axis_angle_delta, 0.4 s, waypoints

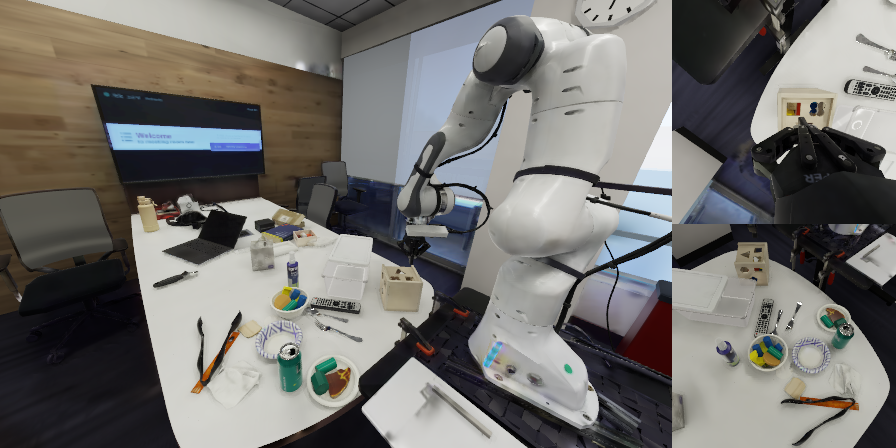R 369 -194 211, -1 0 -100, 68 73 -1, 0. Camera -32 574 650, 70 -63 -34, -66 -75 2

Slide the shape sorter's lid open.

position: 0.1 -0.4 -1.2; rotation: 0.13 -0.98 0.14 0.7; gripper: 0.0
